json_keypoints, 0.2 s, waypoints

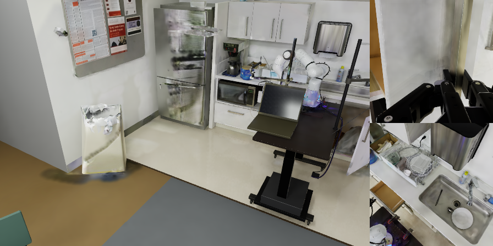R 176 461 -120, 82 0 -57, -57 -1 -82, 18. Camera -3036 -241 1180, 76 45 -46, 51 -86 0
{"arm": {"points": [77.7, 461.1, -52.3, 187.4, 461.2, -104.6, 165.6, 460.6, -136.3]}}

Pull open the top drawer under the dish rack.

{"arm": {"points": [66.4, 462.3, -51.6, 170.5, 461.5, -112.1, 158.9, 461.6, -128.7]}}
